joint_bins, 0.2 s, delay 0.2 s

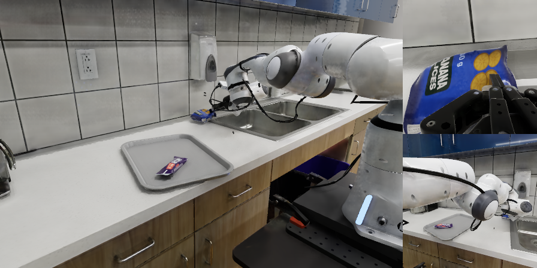R joints -28 84 16 -35 69 158 85, 888 -325 51, 88 11 -46, 7 -99 -10, 0. Camera -122 649 397, 71 -63 -32, -67 -75 0

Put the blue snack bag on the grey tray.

130 128 128 127 128 129 127 1
